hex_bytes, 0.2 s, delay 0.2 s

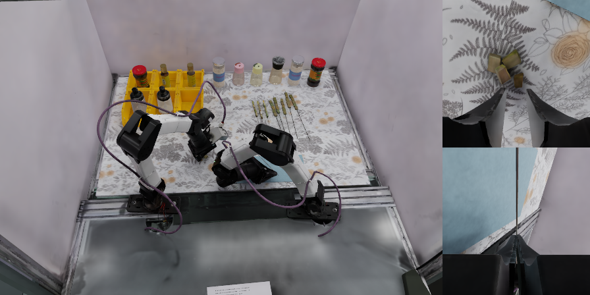R 205 1108 722, 75 43 50, 35 -90 26, 1. L -93 1127 814, 24 96 14, 43 2 -90, 24. Camera 1155, 0 79 61, 100 0 0

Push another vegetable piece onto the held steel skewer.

800800800800800800FFF7FC8008037FF7F77F4BE7
